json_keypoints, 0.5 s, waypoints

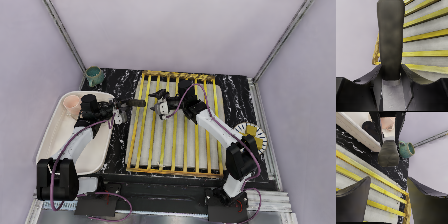R 370 75 257, 2 97 -24, 63 17 76, 60. L 378 189 221, 49 -85 -19, -62 -19 -76, 31. Camera -88 -7 985, 49 1 -87, 5 -100 2
{"right": {"points": [367.3, -41.1, 285.6, 344.8, 68.6, 226.8, 395.1, 82.3, 286.9]}, "left": {"points": [319.5, 290.8, 244.1, 362.4, 183.9, 201.7, 394.6, 193.7, 240.7]}}

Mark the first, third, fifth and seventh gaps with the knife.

{"right": {"points": [367.1, -39.6, 284.7, 342.4, 69.3, 225.3, 392.8, 84.3, 285.6]}, "left": {"points": [319.9, 289.4, 245.1, 372.1, 185.1, 215.3, 384.5, 188.9, 230.5]}}
